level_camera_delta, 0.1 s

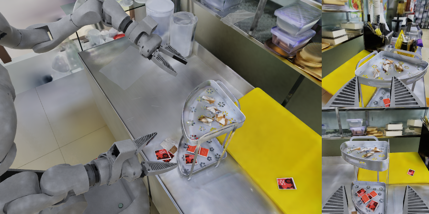R 12 665 359, 78 38 50, 53 3 -85, 119. L 69 573 664, 78 38 -50, -54 1 -84, 68. Camera 983, 0 78 63, 100 0 0

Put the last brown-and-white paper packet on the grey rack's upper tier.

L494501501500501500502
